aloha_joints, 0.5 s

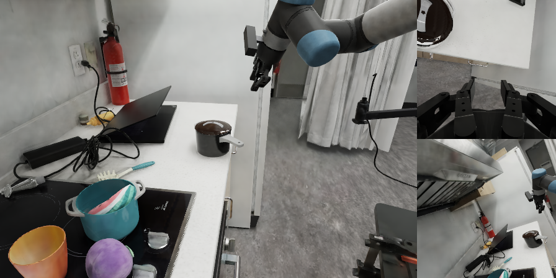R joints -222 -74 100 -150 -91 -70, 600 -365 402, 41 -39 -83, 35 -77 53, 38. Camera 375 444 614, 39 -81 -45, -90 -43 0
[-3.873, -1.291, 1.749, -2.624, -1.588, -1.223, 0.45]

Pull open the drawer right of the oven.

[-3.938, -0.999, 1.748, -3.142, -1.451, -1.449, 0.45]
